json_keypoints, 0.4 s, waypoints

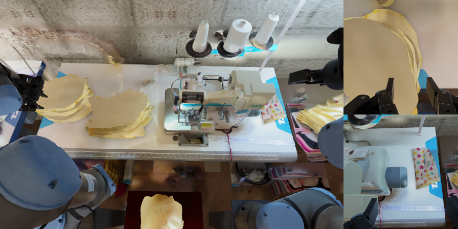R 374 -407 386, 46 0 -89, -1 -100 0, 87. L 423 515 149, 17 -2 -99, -98 10 -17, 45. Camera 12 -15 866, 45 0 -89, 2 -100 1
{"right": {"points": [318.7, -406.7, 492.7, 374.7, -353.2, 386.6, 374.0, -460.2, 386.2]}, "left": {"points": [403.0, 517.5, 267.7, 391.4, 517.8, 143.9, 455.4, 511.5, 155.1]}}

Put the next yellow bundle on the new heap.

{"right": {"points": [318.7, -406.6, 492.7, 374.8, -352.9, 386.6, 374.0, -460.5, 386.2]}, "left": {"points": [385.2, 375.2, 357.8, 373.7, 375.7, 233.9, 438.3, 372.3, 245.4]}}
